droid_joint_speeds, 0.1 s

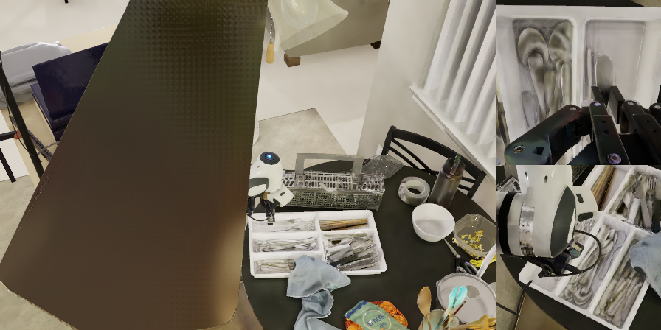R joints 39 59 2 -116 -42 178 22, 339 371 87, 3 2 -100, -87 49 -2, 13. Camera 1317 -355 1668, -58 37 -72, 54 84 0

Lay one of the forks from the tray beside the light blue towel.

[-0.31, 0.09, 0.04, 0.24, 0.40, -0.16, 0.19, 1.00]
